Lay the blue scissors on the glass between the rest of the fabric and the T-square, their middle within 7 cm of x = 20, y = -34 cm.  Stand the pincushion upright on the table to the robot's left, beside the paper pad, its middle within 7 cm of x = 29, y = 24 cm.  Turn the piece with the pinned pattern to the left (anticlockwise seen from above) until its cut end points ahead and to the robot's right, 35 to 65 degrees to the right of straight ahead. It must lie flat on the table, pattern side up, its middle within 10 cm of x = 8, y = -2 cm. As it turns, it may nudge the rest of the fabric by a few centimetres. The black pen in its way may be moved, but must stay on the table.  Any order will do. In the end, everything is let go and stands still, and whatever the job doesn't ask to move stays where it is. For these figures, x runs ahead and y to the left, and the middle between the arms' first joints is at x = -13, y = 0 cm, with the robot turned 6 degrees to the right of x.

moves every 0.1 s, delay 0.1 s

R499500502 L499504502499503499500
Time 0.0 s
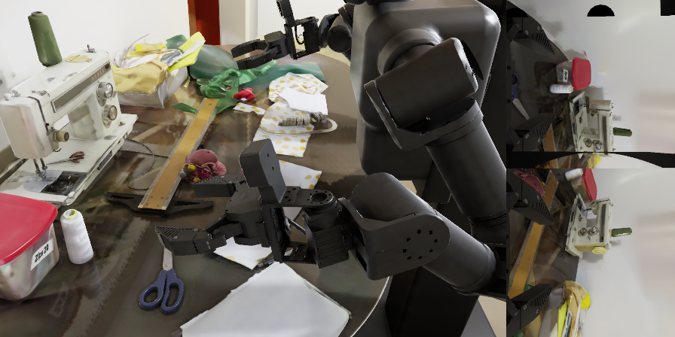C533 R480599545406528481481501598108e612614528 L466601376410526534535500594108e598617367

R499500504 L498508505497507498500
R498500506500500500491e507491515 L497513507495511497491e497486468
R497500507500500500491e510488519 L497516509495513496491e494483463
R498503510500500499485 L497520510494515494485
R497502511500500499488 L496521510494516494489
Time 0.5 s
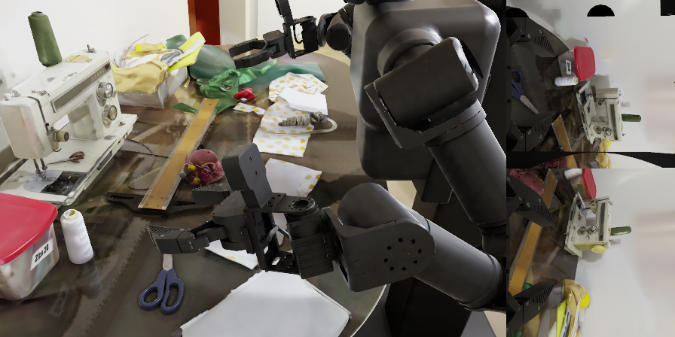C533 R479599548406528481481502598101e613612533 L465606380418533547551504586101e595612356

R496500511500500500485e503491515 L496521510493516494486
R496499510500500500490e505489516 L496521511493516494491
R498502511501500499486 L495520511493517495487
R497500510501500500490 L495520510494517495491
R496500510500500500486 L495520510494516494487
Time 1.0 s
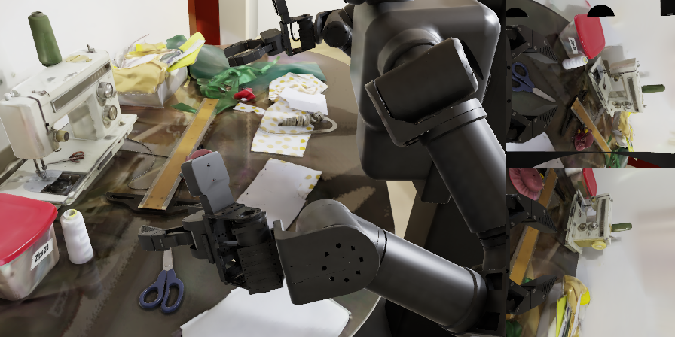C533 R477599553406529481481501598081e613609539 L463616386440548564575508565082e583603339

R496500511500500500490e501493511 L495521510493516494491
R496499511500501500486e503492512 L496521510493517495487
R497501511500501500490 L496522510493516495491
R497501510500500500486 L496526509493516495489
R497501510500500500490 L497527508494516495493
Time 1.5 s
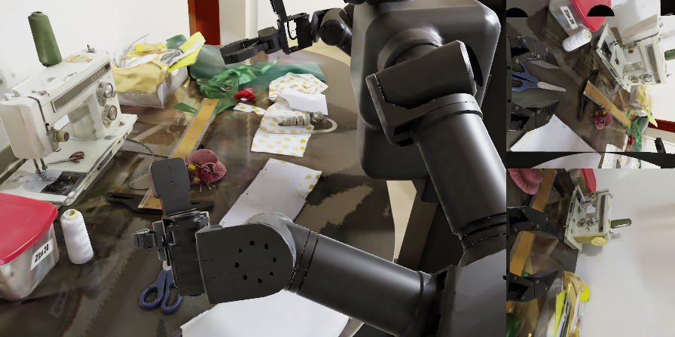C533 R475599557406528482481502598063e613607543 L461627392466561572592506538065e566593329

R498499506500500500494 L498519503496509496500
R498499505500500500492 L498515501497506497500
R498499505500500500493 L499515502497508498500
R498499505500500500495 L498515502497507498500
R499499503 L498512501497505498500
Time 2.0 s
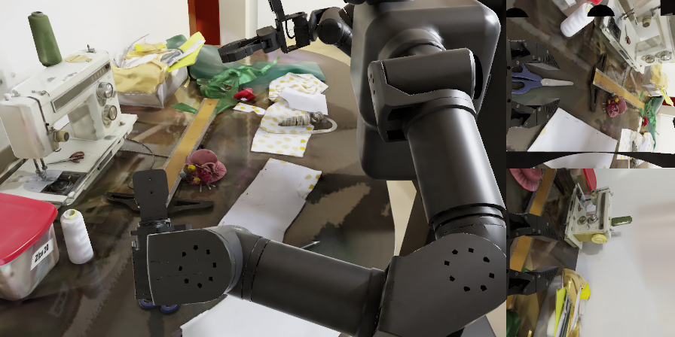C533 R474599560406529481481502598051e611606545 L461636394483567572598502521060e553588327

R499500502 L499507501498503499500
R499500502 L499505501499502500500
R499500502 L499506501499503499500
L499507501499503499500
R499499502 L499507501499503499500
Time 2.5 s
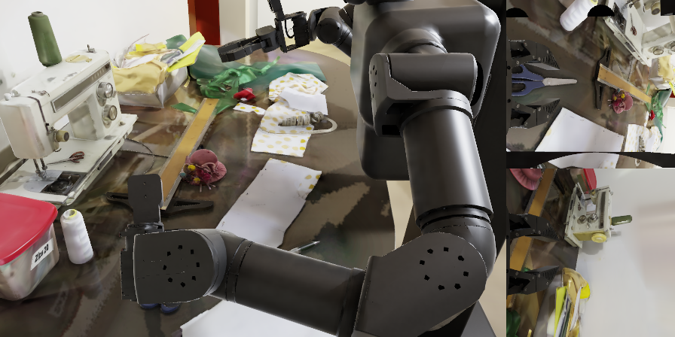C533 R473599561406529481481502598050e611606546 L461640395489570571599501515060e549589328

R499499502 L500507501499503499500
L499505501
L499502501
hold
hold
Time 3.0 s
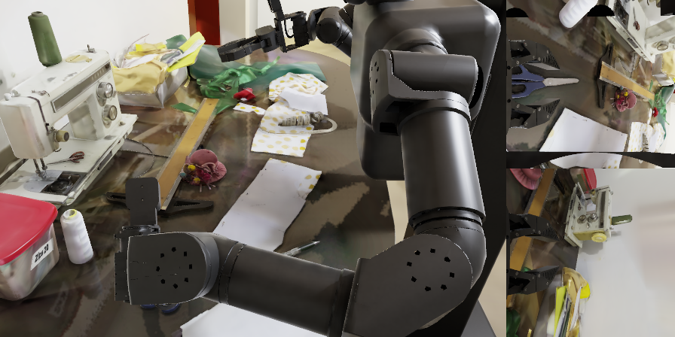C533 R473599562406529481481502598050e611606547 L460642395492571570599500512060e547591329

hold
L499502497
L498502495
L497502494
L497501494
L498501494
L499504496
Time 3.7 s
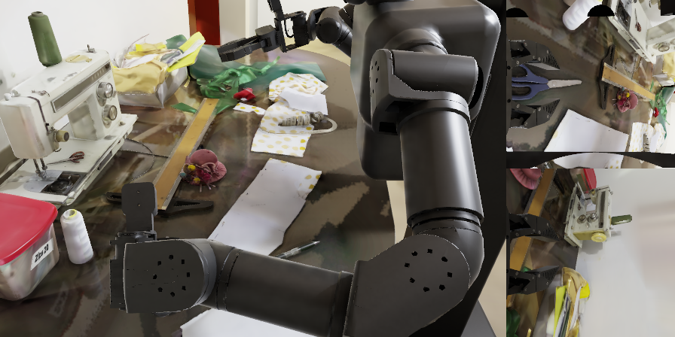C533 R473599562406529481481502598050e611606547 L460643392492571570599500511060e546591330

L499506499
L500507500
L500507500
L500507500
L500507500
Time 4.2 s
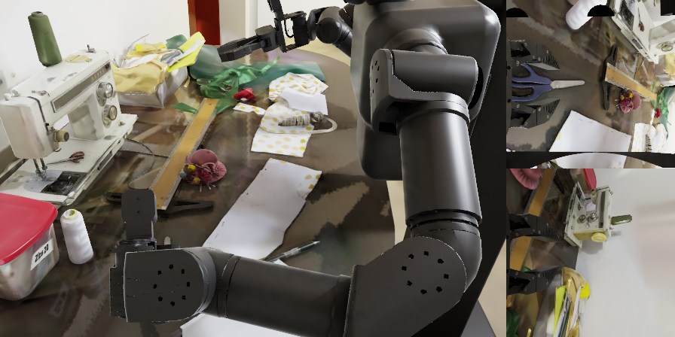C533 R473599562406529481481502598050e611606547 L459646392492571570599500511060e546592330

L499504500
L499504500
L499506500
L500507500
L500507500
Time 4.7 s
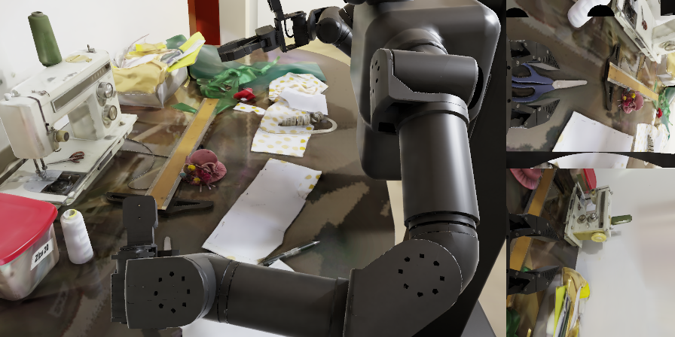C533 R473599562406529481481502598050e611606547 L459649392492571570599500511060e546594331

L500507500
L500505500
L499505500
L499506500
L500509500
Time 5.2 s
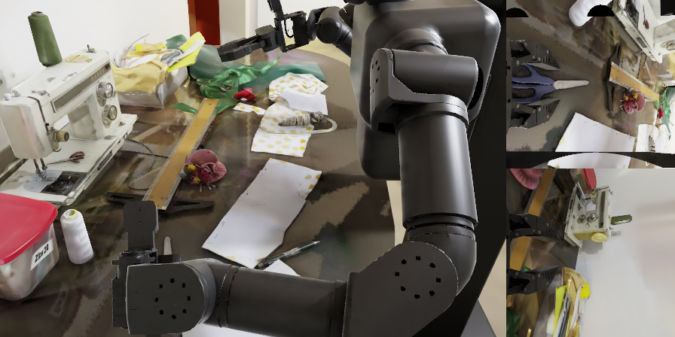C533 R473599562406529481481502598050e611606547 L459651392492570570599501511060e546595332

L500500500500500500500
L500500500500500500495
L500501500500500500495
hold
L500499500500500500488
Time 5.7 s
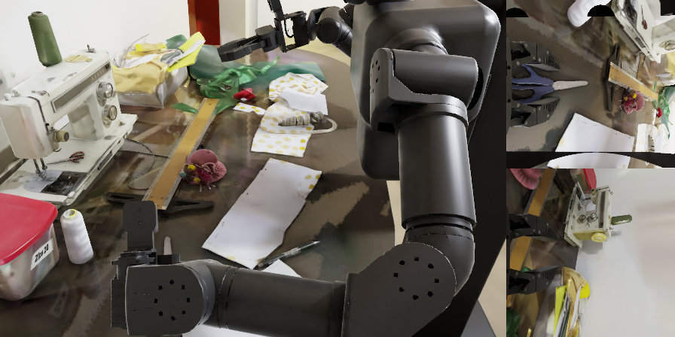C533 R473599562406529481481502598050e611606547 L459650392492570571599501511057e546595332

L500498499500500500489
L500498499500500500460
L500499499499499500460
L500500499499499500460
L500501499500500500469
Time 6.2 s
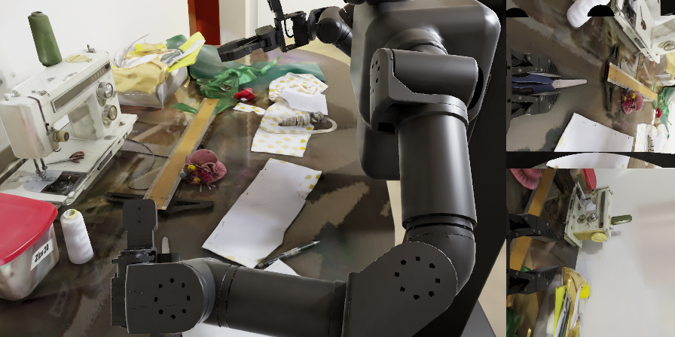C533 R473599562406529481481502598050e611606547 L459650392491570571599501511032e546595332

L500501499500500500469
L500501500500500500469
L500492500
L500483500
L500466503
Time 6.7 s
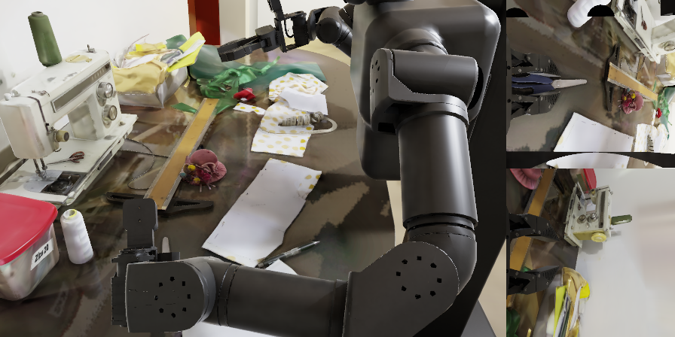C533 R473599562406529481481502598050e611606547 L459648392491570571599501511032e546594332

L502456506
L501471505
L500490502
hold
hold
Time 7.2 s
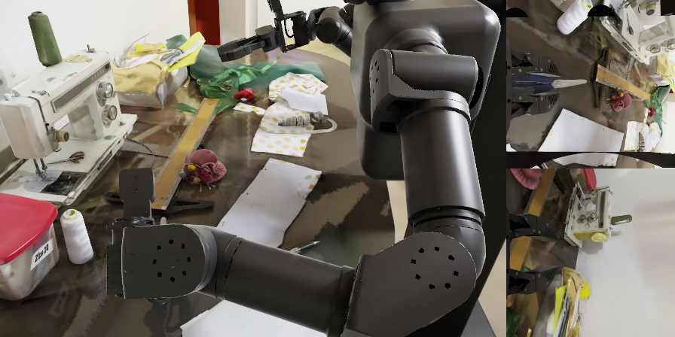C533 R473599562406529481481502598050e611606547 L459636393491570571599501511032e546590329

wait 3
L502495511
L504491522
L506488530
L507487533
L506488529
L506488530
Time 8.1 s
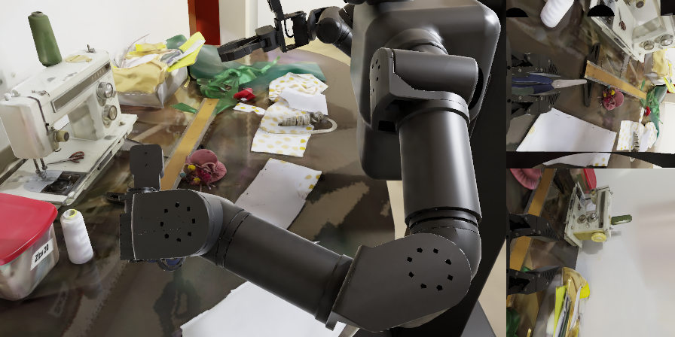C533 R473599562406529481481502598050e611606547 L462631406491570571599501511032e545591330

L506488533
L507487536
L504492522
L504494522
L504494530500501500490
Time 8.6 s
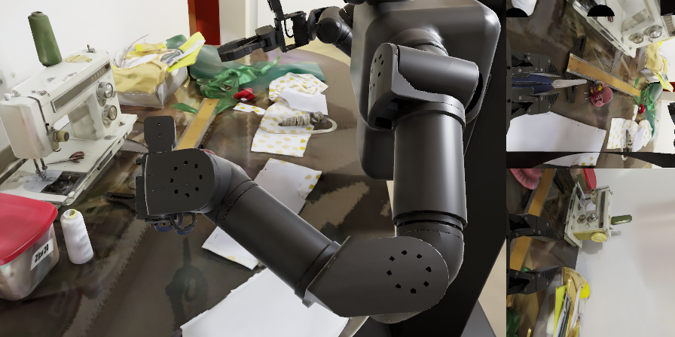C533 R473599562406529481481502598050e611606547 L464627419491570571599501511032e541593333

L507492537
L504494522
L505497522500502501490
L505499530
L508497538500502500490
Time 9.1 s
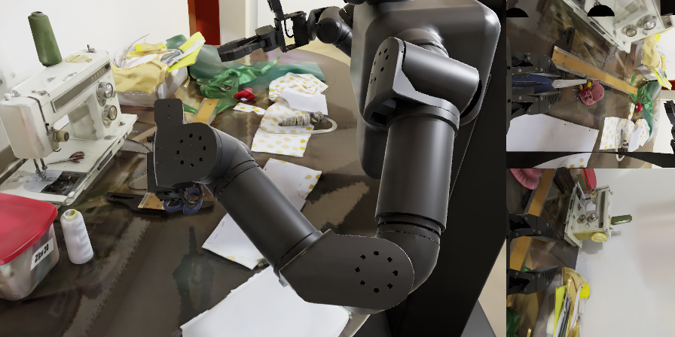C533 R473599562406529481481502598050e611606547 L466626433493570571600501510032e535597339

L504497523
L504498523
L504499530500501500490
L509498538500503500490
L504498523
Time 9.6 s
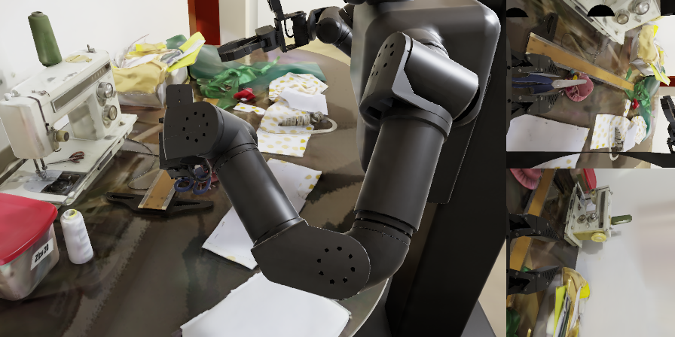C533 R473599562406529481481502598050e611606547 L469625448495570571600500508032e527602347

L505498523500502501490
L504499530
L508499537500503500490
L505499523
L503500521
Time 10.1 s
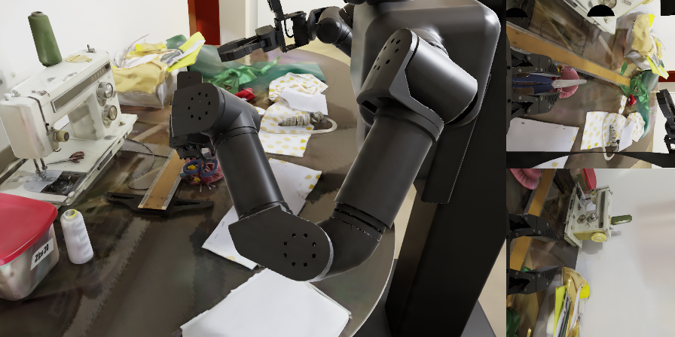C533 R473599562406529481481502598050e611606547 L472625463497571571600500504032e520605358

L503500529500500500490
L507499537
L503500522
L504500521500502500490
L503500529
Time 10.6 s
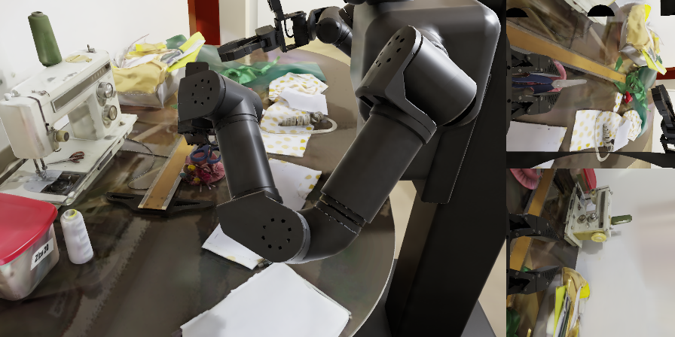C533 R473599562406529481481502598050e611606547 L475624476498570571600500502032e515606368

L506499536500502500490
L504500522
L503501521
L503501529499501500490
L507499536
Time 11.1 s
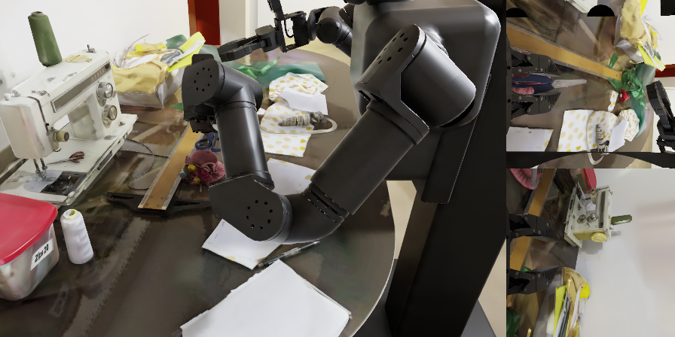C533 R473599562406529481481502598050e611606547 L477624490500571571600500500032e511607380

L502500521
L504501522500501500490
L503501530e492493521
L507500536500502500490e491491526
L501499521
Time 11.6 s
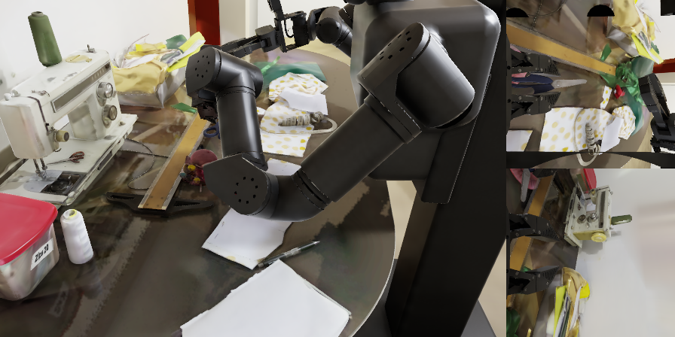C533 R473599562406529481481502598050e611606547 L480624505502571571600500498032e508605392

L503501522
L503502530500501500490
L507502534
L504509532500501500490e496491521
L505515531e497492518
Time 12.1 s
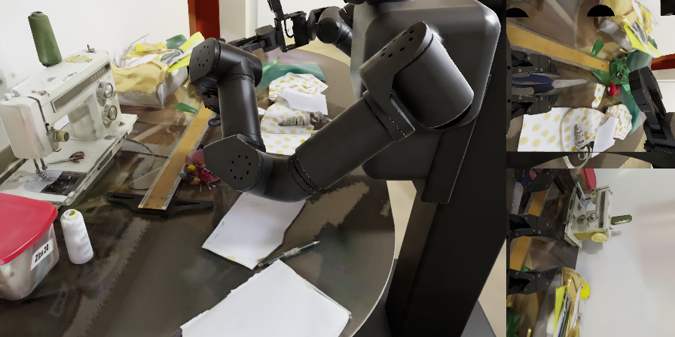C533 R473599562406529481481502598050e611606547 L483625520504570571600500495032e506603404

L501513520
L503519515499501500490
L501528515
L502527511
L500523507
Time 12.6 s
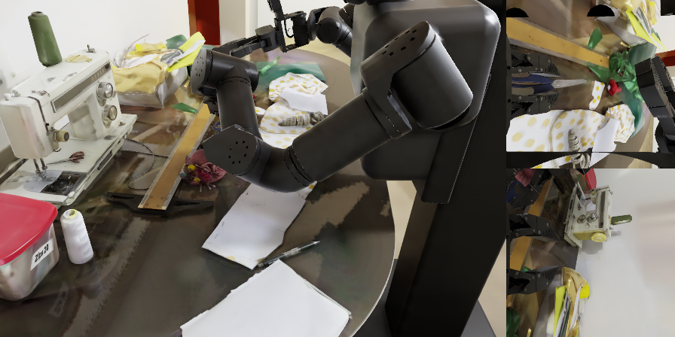C533 R473599562406529481481502598050e611606547 L485636531504571570600500494032e506601409

L500521507
L501521505
L500517504
L500509502
L499507502
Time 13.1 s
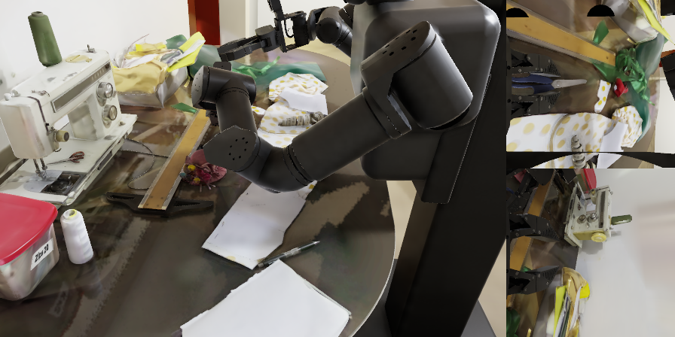C533 R473599562406529481481502598050e611606547 L485644533504571570600500494032e506601409

L499507503
L499509502
L500507502
L500506502
L500506502
